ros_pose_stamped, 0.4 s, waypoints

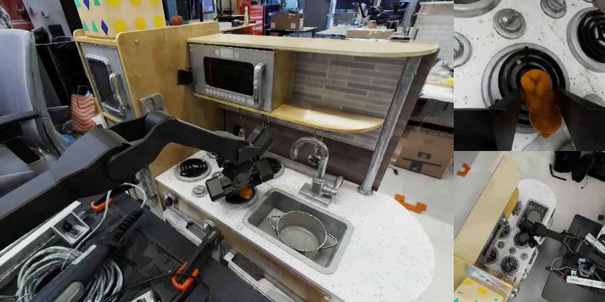R 605 14 36, 40 32 -86, 83 -53 19, 38. Camera 189 -314 513, 63 56 -54, 65 -76 -4
pose: {position: {x: 0.6051, y: 0.0138, z: 0.0364}, orientation: {x: -0.833, y: -0.485, z: -0.264, w: 0.039}}
gripper: {position: 0.0384}

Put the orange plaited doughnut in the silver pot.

pose: {position: {x: 0.6035, y: 0.0139, z: 0.0639}, orientation: {x: -0.832, y: -0.485, z: -0.265, w: 0.039}}
gripper: {position: 0.0329}
